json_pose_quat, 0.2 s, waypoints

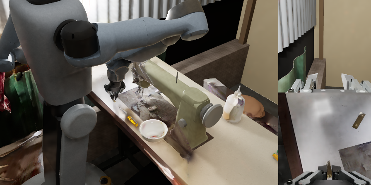R 245 38 9, 11 33 -94, 96 -27 1, 8. L 514 286 133, 98 7 -21, 7 -100 0, 42. Camera -339 -950 909, 48 64 -60, 80 -59 0
{"right": {"position": [0.245, 0.038, 0.009], "rotation": [0.102, -0.784, -0.594, -0.146], "gripper": 0.008}, "left": {"position": [0.514, 0.286, 0.133], "rotation": [0.022, -0.776, -0.026, -0.630], "gripper": 0.042}}

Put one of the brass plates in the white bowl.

{"right": {"position": [0.239, 0.031, 0.014], "rotation": [0.101, -0.785, -0.596, -0.137], "gripper": 0.000}, "left": {"rotation": [0.023, -0.776, -0.026, -0.630]}}
